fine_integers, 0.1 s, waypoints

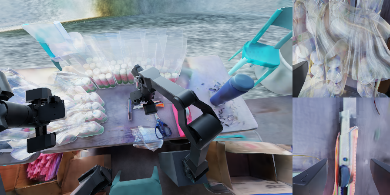R 340 -28 52, 0 3 -100, 99 12 0, 45. L 223 318 236, 21 8 -97, -96 -17 -22, 86. Camera 81 4 635, 44 -5 -89, -10 -99 0
33957,-2820,5162,-20629,-23374,-319,4484,22334,31754,23636,-22548,18859,-1642,8600

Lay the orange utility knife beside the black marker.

33787,-3042,4061,-20798,-23358,-237,4462,22363,31701,23546,-22591,18844,-1623,8600
